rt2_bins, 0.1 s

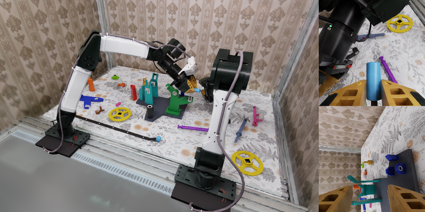R 428 -188 140, 64 72 -27, -3 -33 -94, 40. L 302 -171 189, -6 -81 -58, -97 17 -14, 16. Camera -405 -304 598, 76 31 -58, 38 -92 0

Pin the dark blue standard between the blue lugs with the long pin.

0 128 128 128 128 128 128 145 131 129 129 127 128 130 255
